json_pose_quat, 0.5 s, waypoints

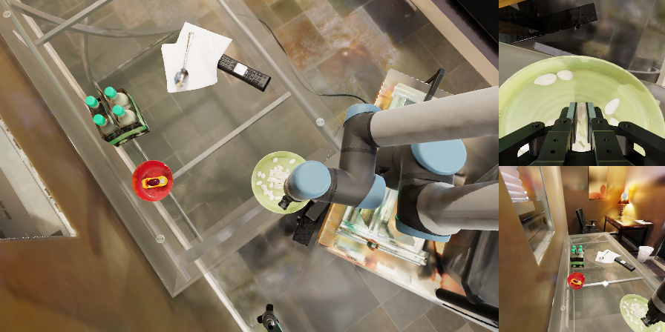R 256 206 35, 0 0 -100, 24 97 0, 9. Camera 335 338 975, 7 -15 -99, -91 -42 0
{"arm": {"position": [0.256, 0.206, 0.035], "rotation": [0.001, -0.121, -0.993, 0.001], "gripper": 0.009}}

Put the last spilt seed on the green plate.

{"arm": {"gripper": 0.049}}
